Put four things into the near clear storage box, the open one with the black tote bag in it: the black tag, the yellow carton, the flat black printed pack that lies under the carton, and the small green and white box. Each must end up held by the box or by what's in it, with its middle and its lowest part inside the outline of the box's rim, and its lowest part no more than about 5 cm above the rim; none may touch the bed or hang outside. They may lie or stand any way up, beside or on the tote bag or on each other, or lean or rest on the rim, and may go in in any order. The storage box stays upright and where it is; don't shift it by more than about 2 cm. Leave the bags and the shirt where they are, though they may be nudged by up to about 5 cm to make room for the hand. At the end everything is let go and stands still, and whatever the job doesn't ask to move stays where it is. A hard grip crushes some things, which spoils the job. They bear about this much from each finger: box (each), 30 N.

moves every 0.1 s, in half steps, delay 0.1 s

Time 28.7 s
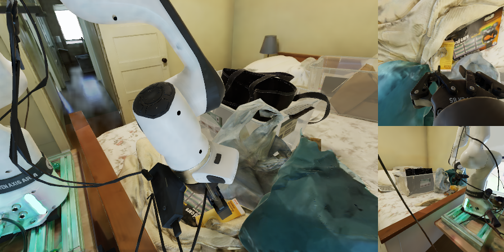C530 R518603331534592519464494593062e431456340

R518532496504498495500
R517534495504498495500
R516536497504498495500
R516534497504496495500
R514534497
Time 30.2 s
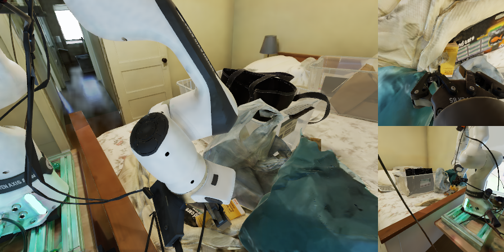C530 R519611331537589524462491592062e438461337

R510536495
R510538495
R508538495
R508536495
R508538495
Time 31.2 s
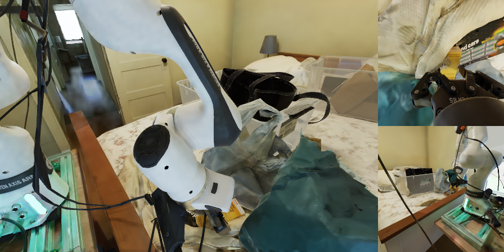C530 R519617331537589524462491592062e442464337

R508522496
R508520496
R506520496
R504516495
R500500500500500500500
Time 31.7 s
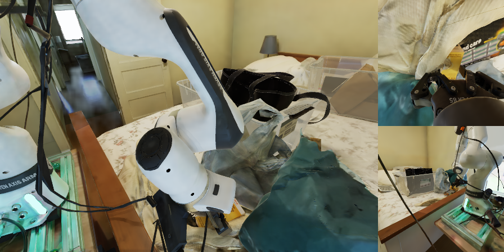C530 R520618331538589524461491592062e443465337

R500500500
hold
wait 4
R498500499500500500481
R498500499500500500481
R497500501500500500484
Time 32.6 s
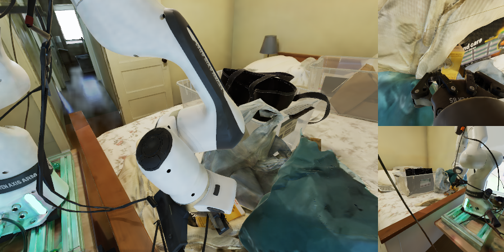C530 R520618331538589524462491592054e443465336

R495502502500500500494
R494504504
R494504504
R494504504
R494504504
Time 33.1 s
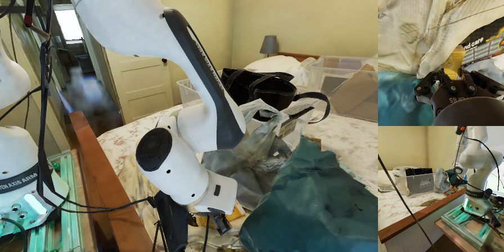C530 R521617331539589524462492592043e443465336

R494504504
R494504504
R494504504
R494504504
R494504504
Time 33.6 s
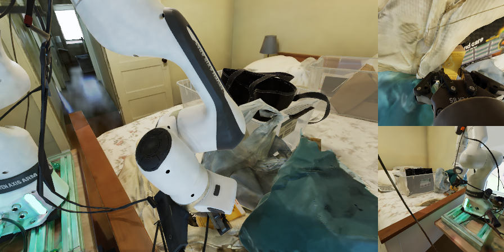C530 R521617331539589524462492592043e443465336

R494504504
R494504504
R494504504
R495504502
R495504502
R495504502
R487484508498502506500
R479464511497508508500
R469442514495510513500
R460420515490510516500
R455398512484504520500
R461394509484502515500
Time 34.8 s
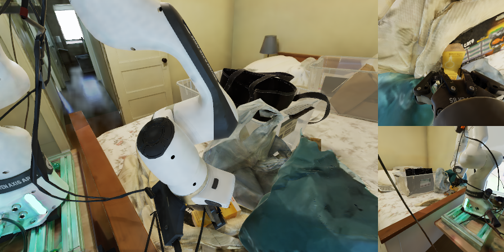C530 R516614334531592522465490593043e438461339

R463384503482500515500
R462392499483502511500
R458390498483502513500
R458402500485502512500
R454396505486500514500
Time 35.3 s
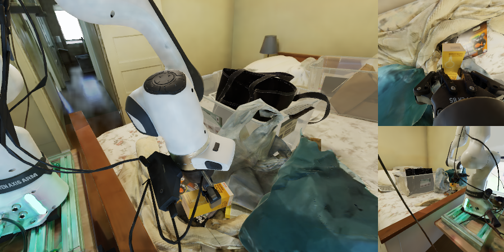C530 R511601335521597512462497592043e426453343

R458406504489502513500
R471424504495504507500
R483446500499506502500
R493462495503506499500
R499472491501506498500
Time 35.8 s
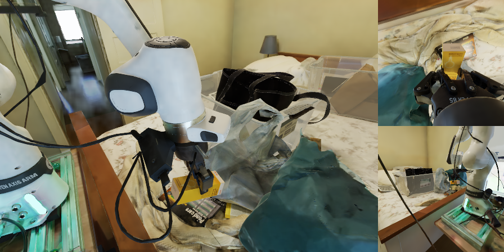C530 R505591336514599506460500591043e414447342

R503476492
R506476496
R504476499
R504480501
R501488503
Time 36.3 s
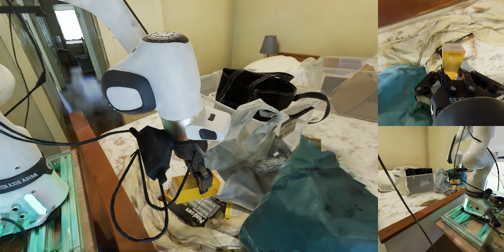C530 R505589335514599506462500592043e412447342

R500496500
R498502499
R498504499
R501504498
hold
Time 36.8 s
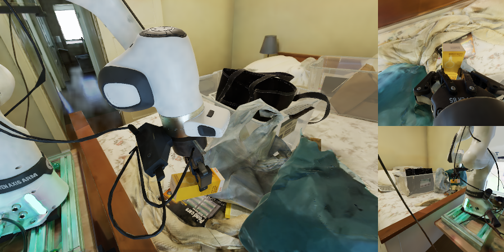C530 R505587335515599506462500593043e410446341

R503502499
R503502499
R503502499
R503502499
R503502499
R503502499
R503502499
R503502499
R503502499
R503502499
R503502499
R487466523498490499500
R472430547496480501500
R458400574497474501500
R448378592500472500500
R441378600502472501500
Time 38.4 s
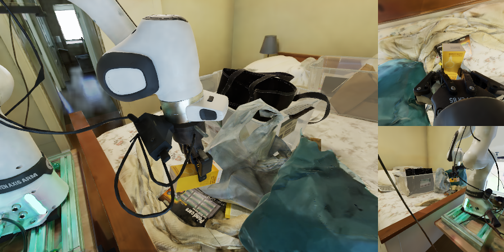C530 R504581340513599503453503588043e404445339

R439386599502472501500
R441404598500472500500
R446418595500474500500
R454434592499474502500
R459444589497476501500
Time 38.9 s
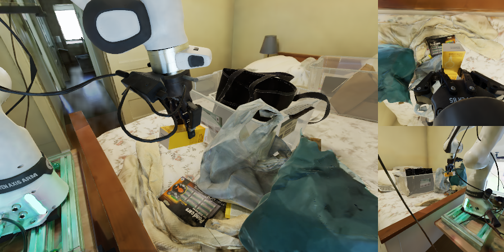C530 R496562360512599505437504577043e386443333

R471460564497482501500
R478464567497484501500
R481464570497482503500
R486470557497486503500
R486468567497486503500
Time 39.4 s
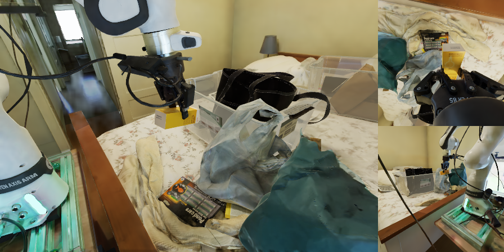C530 R492556373512599504428505569043e383443333

R487468576497484503500
R489474560499488504500
R489474571499486504500
R490476579499484504500
R491482565499488504500
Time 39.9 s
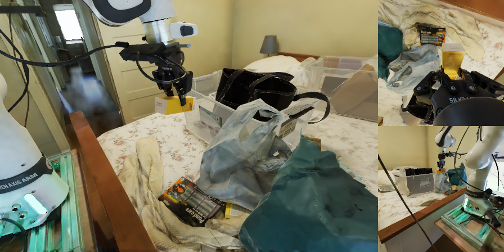C530 R491552384512599503422507562043e383443334

R492480576498486506500
R492480582498486506500
R493482568500488506500
R496482577500486506500
R495482585500484506500
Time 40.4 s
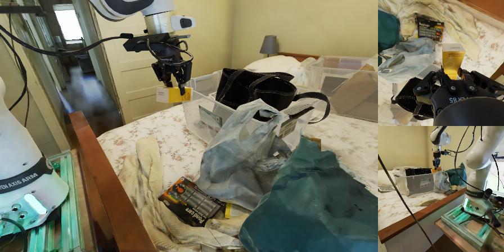C530 R490549396512599502416509554043e386443337

R499480597497482508500
R499480608497478508500
R507482611497478508500
R511486610497476508500
R516488608499476508500
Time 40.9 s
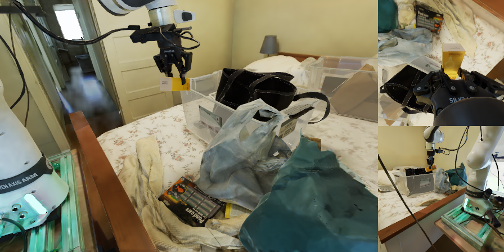C530 R490545413512599501411510545043e392443344

R519492607498474510500
R523494608498474510500
R527494608497474509500
R531496609497474509500
R533498608497474509500
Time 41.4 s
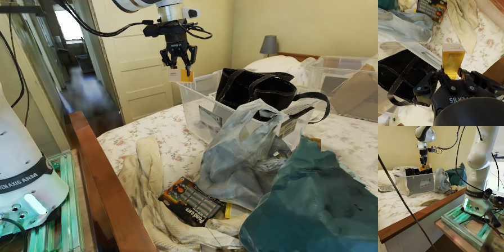C530 R494544428511599500406511533043e400445353

R536500607497474509500
R538502607497474509500
R538502607498474510500
R538502607499474508500
R538502607499474508500
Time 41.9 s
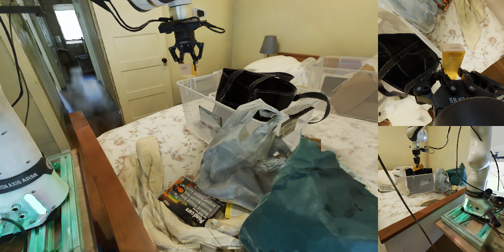C530 R502544447510599499402510519043e411451366

R538502607497474508500
R538502607497472509500
R540504606497472508500
R541522600497472508500
R541538593495472509500
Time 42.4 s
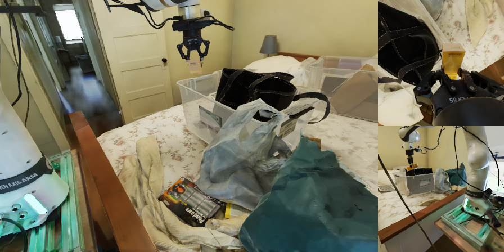C530 R508544462509600498401509507043e420459376

R533562574495476509500
R526580556497482509500
R516592538497486509500
R509594522496488511500
R507592517498488510500
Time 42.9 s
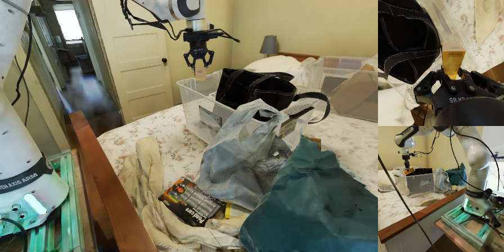C530 R513557471506600495400506498043e429471386

R505590517501488509500
R505590517502490507500
R505592517504490508500
R505594517504490508500
R507594517504490508500
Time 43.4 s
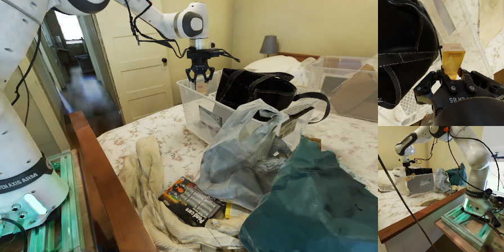C530 R513575471502600491400501495043e433479391

R507594517504490508500
R507596515504490508500
R505596517504490508500
R505596517506492506500
R505568517507494505500
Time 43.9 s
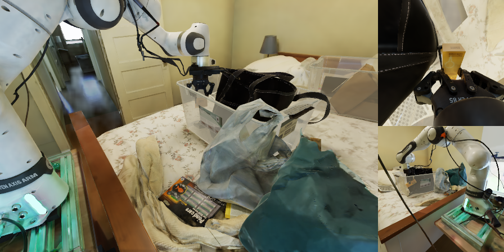C530 R513593471499599489400498492043e437487394

R505560517508494503500
R503552516508494503500
R503550516508494503500
R501538515507496505500
R502534513507496505500
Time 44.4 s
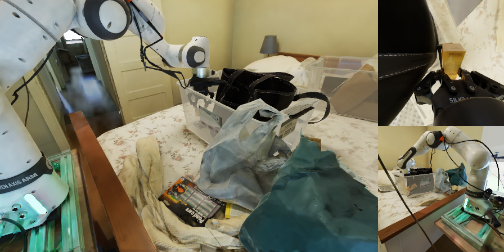C530 R513605471499599489400498491043e439493396

R503530514507496505500
R503528514508496503500
R502526513508496503500
R502526513508496503500
R502518513508496503500
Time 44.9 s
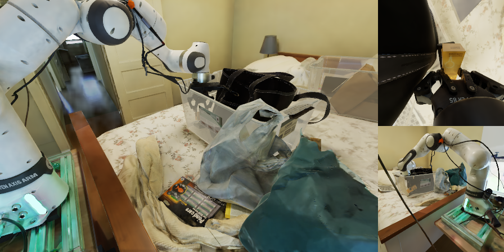C530 R513610471499599489400498491043e440497397

R502518513508496503500
R500518513507496505500
R500520513507496505500
R500516513507496505511
R502510513508496503511
